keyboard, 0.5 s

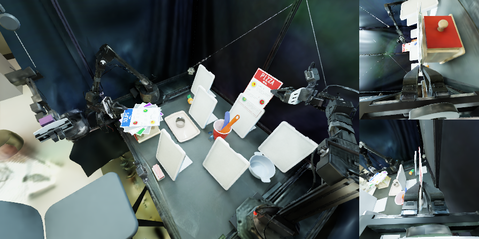R 433 455 551, -53 32 79, 85 25 47, 1. L -314 650 622, 98 0 -21, 0 100 0, 2. Camera 772, 0 77 64, 100 0 0

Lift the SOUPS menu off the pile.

R> a5 f25 s3 k1 j1 x1 L> x2
